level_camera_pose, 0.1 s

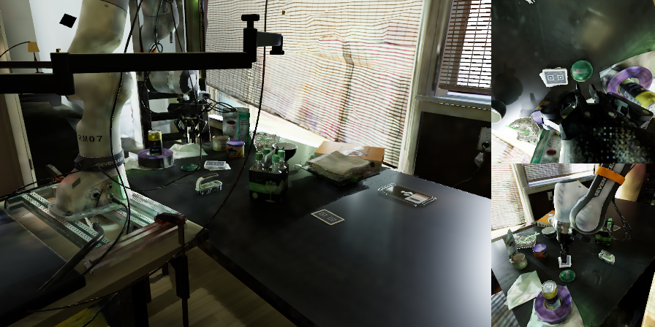R -223 419 1474, 0 99 10, -99 -1 11, 28. Camera 545, 0 33 94, 100 -1 0
R444605619500599510401499511028

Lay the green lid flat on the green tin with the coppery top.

R443608617501600505405500530069
